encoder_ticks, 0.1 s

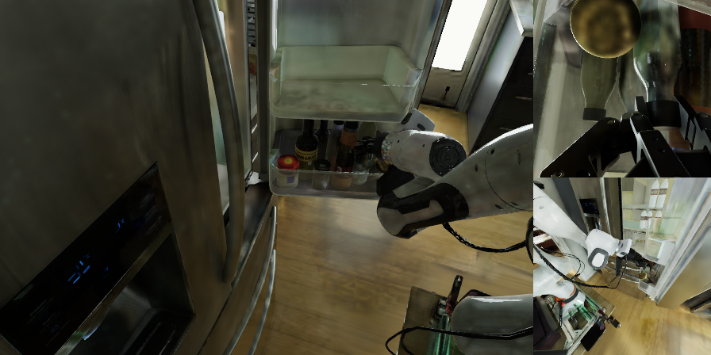R joints -80 -20 33 -160 -8 201 14, 384 -402 455, 51 -68 -53, 76 64 -8, 30. Camera 272 430 1066, 32 -66 -68, -90 -44 0
1132,1821,2426,230,1953,4335,2204,30

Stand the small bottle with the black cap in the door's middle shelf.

1038,1731,2567,196,2073,4385,2197,0
